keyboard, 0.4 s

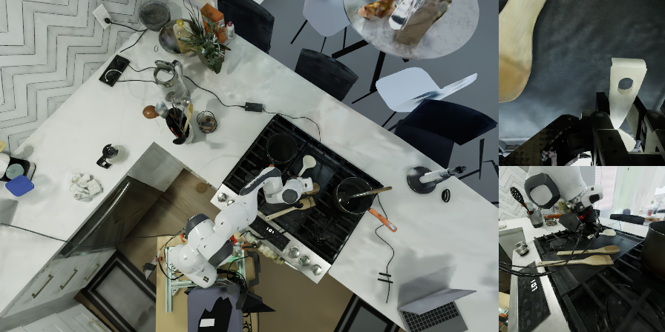R 282 1417 290, 30 85 42, -78 -3 62, 18. Camera 1491, 0 97 24, 100 0 0

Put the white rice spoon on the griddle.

> d2 f12 s1 x18
